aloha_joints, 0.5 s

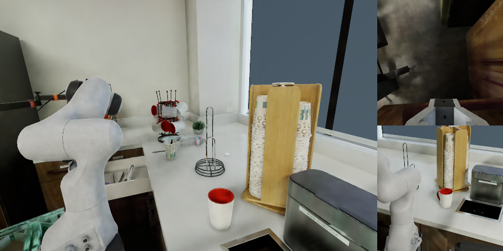R joints 62 63 28 -95 -47 145 3, 3 635 -61, 0 -1 -100, 35 94 -1, 0. Camera -14 -582 506, 55 80 -26, 82 -58 -4
[1.079, 1.097, 0.495, -1.663, -0.828, 2.527, 0.054, 0.00]

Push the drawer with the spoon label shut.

[1.207, 1.213, 0.365, -1.522, -0.901, 2.490, 0.134, 0.00]
